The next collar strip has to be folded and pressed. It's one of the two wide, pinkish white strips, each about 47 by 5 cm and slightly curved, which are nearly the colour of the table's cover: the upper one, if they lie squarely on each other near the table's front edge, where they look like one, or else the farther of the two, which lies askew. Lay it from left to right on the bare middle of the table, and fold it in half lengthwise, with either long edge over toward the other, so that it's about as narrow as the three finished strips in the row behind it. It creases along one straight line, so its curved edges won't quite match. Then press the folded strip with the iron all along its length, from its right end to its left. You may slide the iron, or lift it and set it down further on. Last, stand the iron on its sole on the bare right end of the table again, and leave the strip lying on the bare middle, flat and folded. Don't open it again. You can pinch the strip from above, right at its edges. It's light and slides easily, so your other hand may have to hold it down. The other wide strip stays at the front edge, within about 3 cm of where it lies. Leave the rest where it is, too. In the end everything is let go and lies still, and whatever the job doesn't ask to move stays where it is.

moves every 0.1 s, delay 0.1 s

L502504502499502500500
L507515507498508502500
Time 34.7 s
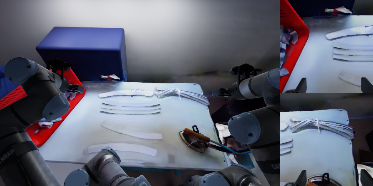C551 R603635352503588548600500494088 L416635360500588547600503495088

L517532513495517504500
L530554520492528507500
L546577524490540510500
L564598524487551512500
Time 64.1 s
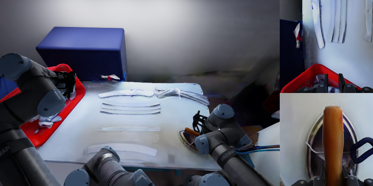C551 R598712328500600499550501586028 L414632360502588547496547412021

R500483501
R500490501
R500494501
R500496502
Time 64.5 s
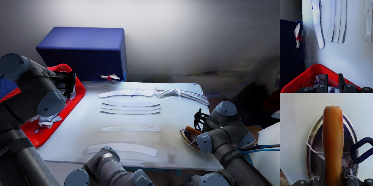C551 R598708328500600499550501586028 L414632360502588547496547412021

R500497502
R500498501
hold
hold
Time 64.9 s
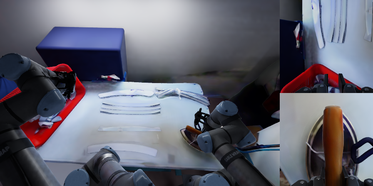C551 R598708329500600500551500586028 L414632360502588547496547412021

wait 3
R493500506500498500490
R475499522500493500490
R446499543500485500490
R410499562500477500490
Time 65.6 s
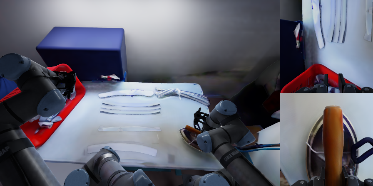C551 R595707331500600500547500588028 L414632360502588547496547412021

R375504572500470500490
R393504558500475500490
R374510552500473500490
R406510534500480500490
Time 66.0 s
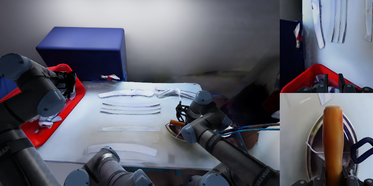C551 R569708346500600500526500596028 L414632360502588547496547412021

R392514528500478500490
R390517520500479500490
R401516514500482500490
R427513508500487500490
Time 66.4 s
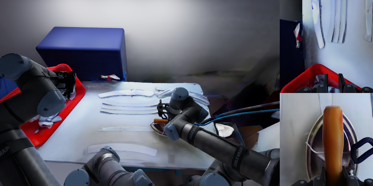C551 R543711353500600500508500600028 L414632360502588547496547412021

R454509504500492500490
R475505502500496500490
R488503501
R494501501
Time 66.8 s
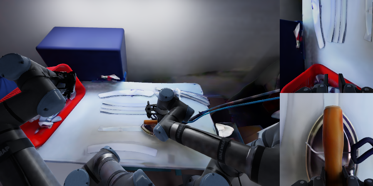C551 R532713353500600500501500600028 L414632360502588547496547412021

R497501500
hold
hold
hold
